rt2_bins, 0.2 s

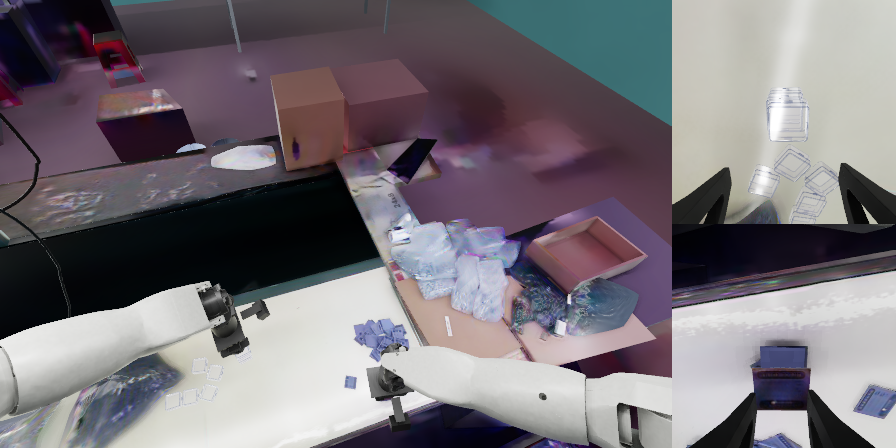R 375 -71 51, 0 -1 -100, -14 99 -1, 31. L 472 320 130, 1 0 -100, -88 -48 -1, 67. Base. Camera 161 59 980, 63 0 -77, 0 -100 0

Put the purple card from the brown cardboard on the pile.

0 131 128 125 128 126 128 181 128 128 128 128 128 128 61 128 128 128
